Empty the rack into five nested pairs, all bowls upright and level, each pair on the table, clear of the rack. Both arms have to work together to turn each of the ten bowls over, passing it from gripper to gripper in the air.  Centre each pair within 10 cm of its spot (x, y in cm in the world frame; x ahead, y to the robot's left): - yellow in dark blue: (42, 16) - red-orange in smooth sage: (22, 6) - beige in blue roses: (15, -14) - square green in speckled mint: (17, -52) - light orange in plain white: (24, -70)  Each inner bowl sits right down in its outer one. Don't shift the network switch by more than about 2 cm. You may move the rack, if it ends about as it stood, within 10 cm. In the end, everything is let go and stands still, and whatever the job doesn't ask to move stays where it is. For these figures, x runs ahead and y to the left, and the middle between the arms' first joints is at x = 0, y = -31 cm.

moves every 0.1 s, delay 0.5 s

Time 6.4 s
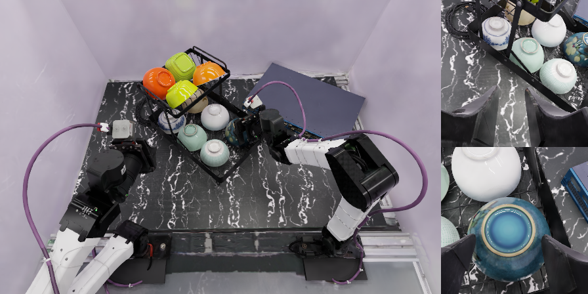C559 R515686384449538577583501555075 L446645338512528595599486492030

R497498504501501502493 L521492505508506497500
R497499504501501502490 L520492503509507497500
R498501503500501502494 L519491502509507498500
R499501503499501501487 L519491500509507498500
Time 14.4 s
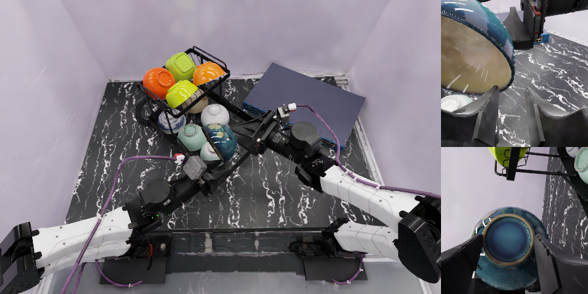C559 R506644349422509562515599505059 L500652326577493564564498423030

R498498497 L505469500504502491500
R498498497 L505469500504502491483
R498498497 L505469500504502491483
R498498497 L505470499504502491489
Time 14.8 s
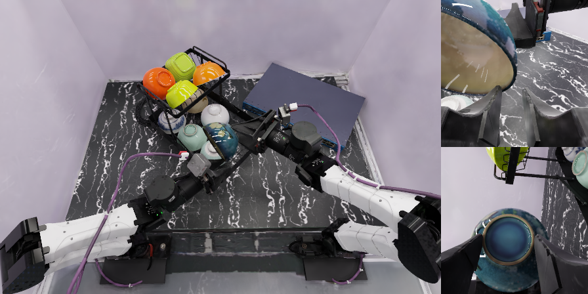C559 R507644350423509563515599505059 L501653328577493564564498423024

R498499498 L503473500503501492500
R498501498 L500478501503499493500
R499503498 L498483503503498494500
R499506498 L497489503502497496500
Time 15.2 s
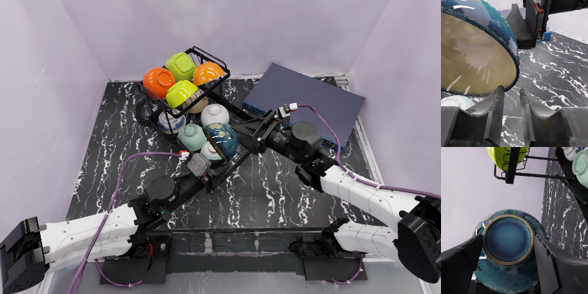C559 R507644350423509563515599505059 L502652328577493564564498423013

R500508498499500497490 L497491503502497497493
R500508498499500497490 L497492503502497497493
R500508498499500497490 L497493503501497497494
R500508499499500497490 L497493503501497497494
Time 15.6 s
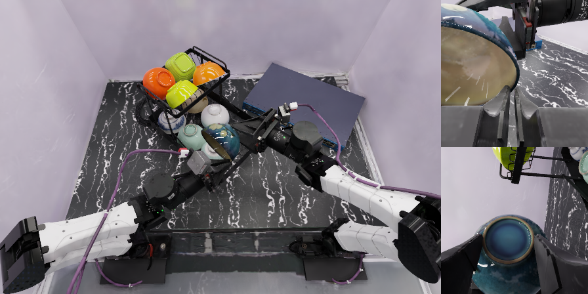C559 R507642349422507563513599505059 L504648327579489560560496420006

R500508499499500497490 L497493503502498497494
R500508499499500497490 L497493503502498497494
R500508499499500497490 L497493503502498497494
R500508499499500497490 L497493503501498498494
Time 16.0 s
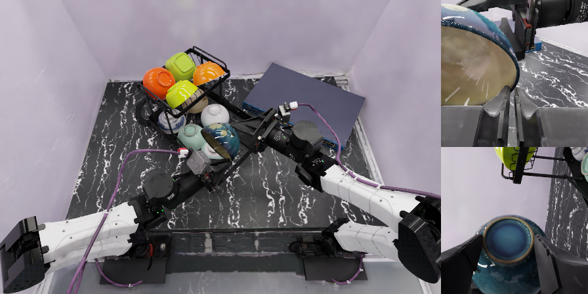C559 R507641349422506563512599506059 L504647327579488560560496420006

R500509498499500497490 L497494502501498498494
R500509498499499497490 L497494502501498498494
R500509498499499497490 L497494502
R500509498499499497516 L497494502501499498494
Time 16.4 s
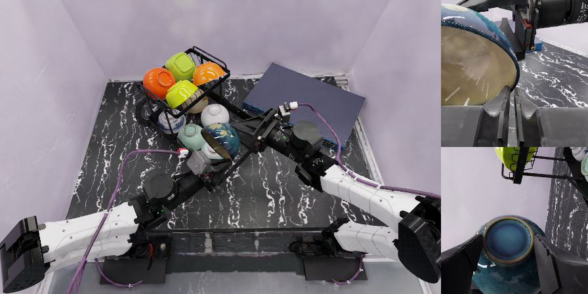C559 R506641349422506563512599506059 L504647327579488561561496421006

R500509498499499497516 L497494502
R500509498499499497514 L498495502
R502502501 L504521498496502507500
R506501507499504501500 L512548495492505516500
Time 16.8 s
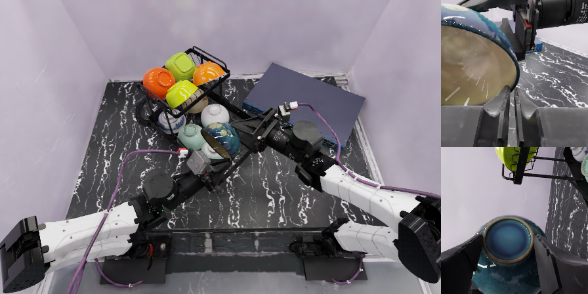C559 R506641350422506563512599506059 L504647327579488561561496421006

R500500500500500500500 L500500500500500500500
R500500500 L500500500500500500500
L499498500
R501500502 L502507499498501503500
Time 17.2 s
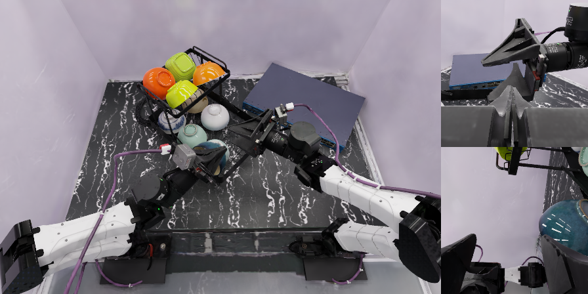C559 R505643347420508559515599507074 L500632329570469564565491425000

R501500502 L504514500497501506500
R501500502 L505517500496501507500
R501500502 L505518500496501508500
R501500502 L505518500496501508500
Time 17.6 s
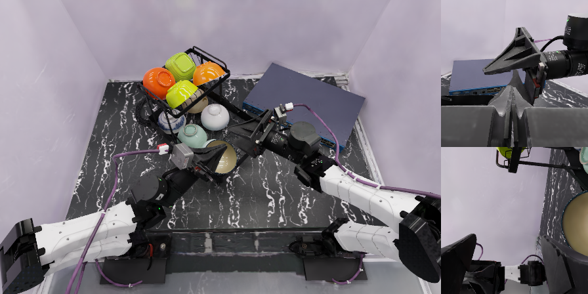C559 R505643346419508558515599507074 L500629330568465564565490425000

R501500502 L505518500496501508500
L505518500496501507500
L504515500497501506500
L503512500498501505500
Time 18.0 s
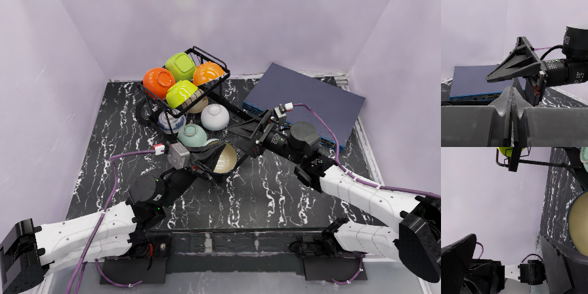C559 R504643346419508558515599507074 L499627330567462564565489425000

L502508500498501504500
L502505499
L502501498
L501498498
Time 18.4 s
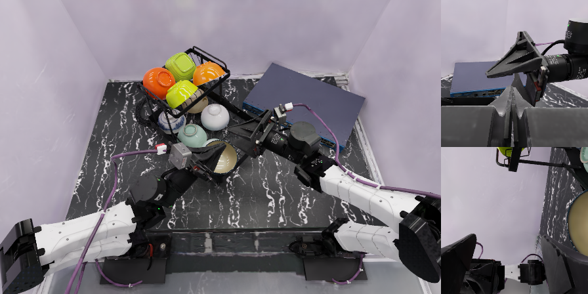C559 R504643346419508558515599507074 L499629330568465565566490425000

L501497499
L500496500
L500496500
L500496500
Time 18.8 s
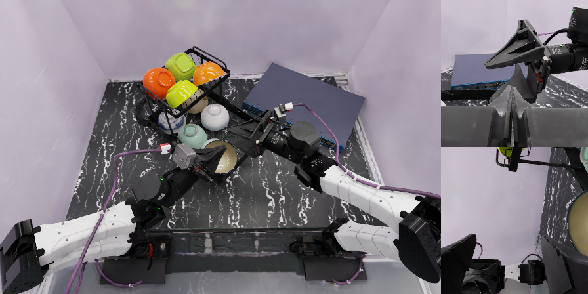C559 R504643346419508558515599507074 L500633330569470565566491426000

L500496500
L500497500
L500498500
hold
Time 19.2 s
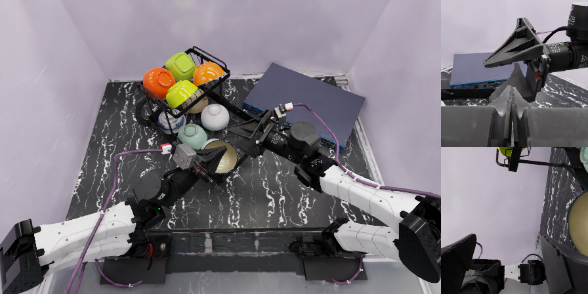C559 R504643346419508558515599507074 L500633330570471565566491425000

hold
R500509499495501494460 L495500505494495499530
R500518498489501488460 L490501509487491498530
R501524497485501482463 L485503512480487498525
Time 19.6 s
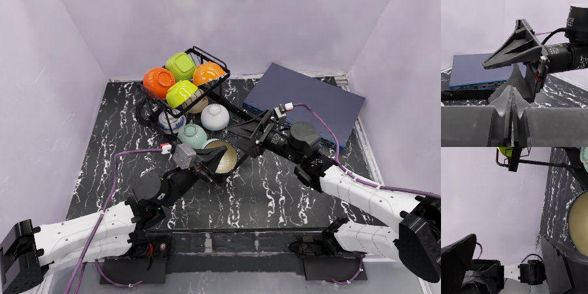C559 R504643346419508558515599507074 L500632330570470564565491425000

R502523498484501480490 L481509513476484499500
R503524495484501478494 L480518513473483501500
R505530493482501476500 L479526514471482503500
R507535491481501475500 L479531512471481503500
R510536490480501474500 L477531511471481503500
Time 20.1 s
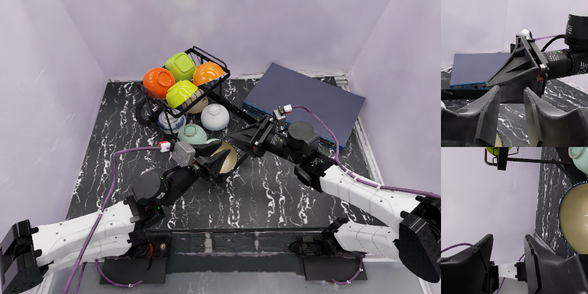C559 R505648346420517557521598500034 L499630330568471568567487427029

R512535488480501474500 L475532508471480503500
R512533487481501474500 L473531506472480503500
R513532486481501475500 L473533504472479503500
R514531485481501475500 L473536501472480504500
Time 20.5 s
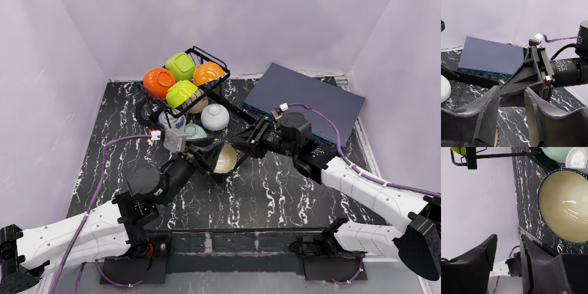C559 R505653345425539553538591486027 L494628333556483581575469441029

R514530486481501475500 L472537500472479504500
R514528486481500475500 L470535497473479504500
R512520488486500481500 L475532497480483505500
R511518490487500482500 L475532496482484505500
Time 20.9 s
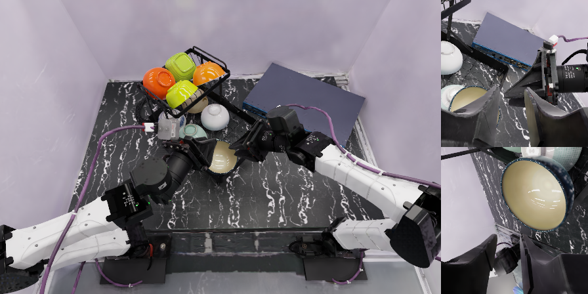C559 R507661343437564543556577470027 L489630335543502590581455462029

R510515491489500483500 L475530495483485505500
R507513494490500484500 L475523494485485504500
R507510494492500487500 L479516496489487504500
R508506493495500491500 L479518496490488505500
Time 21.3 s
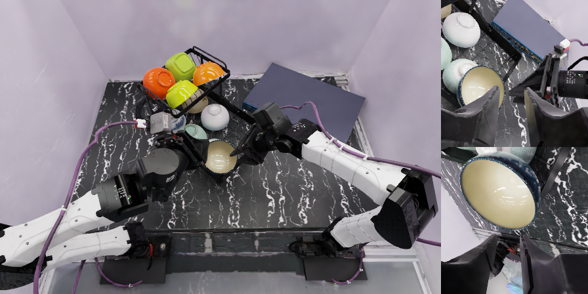C559 R508669340452582530570557457027 L484633334530523593583446487029

R508501494497500494500 L479518497491488506500
R505498496499500496500 L479516496491488506500
R504497497500500497500 L479515496491488506500
R503496498 L479515496492488506500
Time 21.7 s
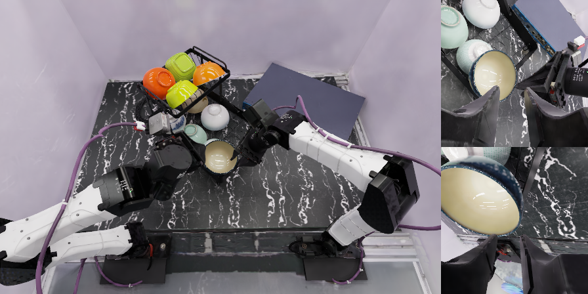C559 R509674339464591521577542452027 L481639333520537591584445504029

R502497498 L481513498494491506500
R502498499 L483512499496493506500
L485509500498495507500
L487507500499496506500
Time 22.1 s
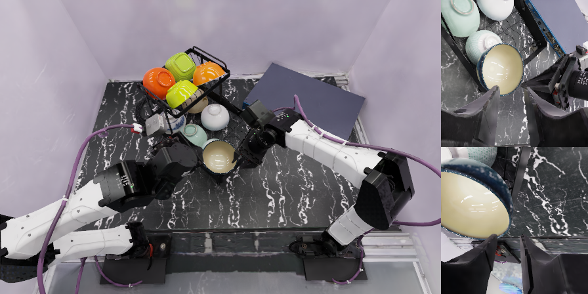C559 R511676338468593518579537450027 L478641332514546588582445515029

L488507500500497506500
L489507501500497506500
L490506501500497506500
L491505501500497505500
